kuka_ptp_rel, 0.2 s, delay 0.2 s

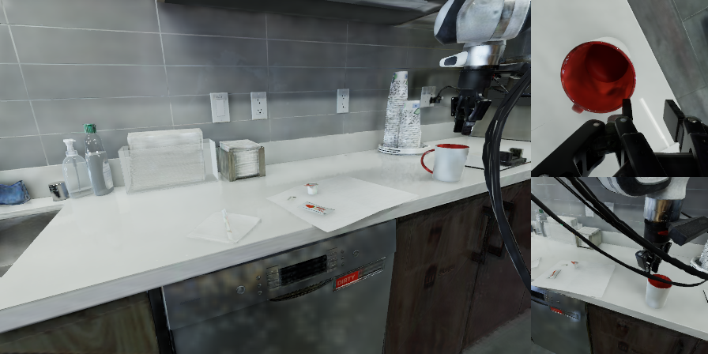R joints -30 19 -12 -97 11 119 -108, 522 -414 169, 8 0 -100, -89 46 -7, 35. Camera 9 390 270, 90 -32 -28, -35 -94 -4

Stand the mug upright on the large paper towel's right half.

PTP_REL {A1 -0.05, A2 0.37, A3 -0.01, A4 -0.10, A5 -0.02, A6 0.41, A7 -0.13}
GRIP(36.0)
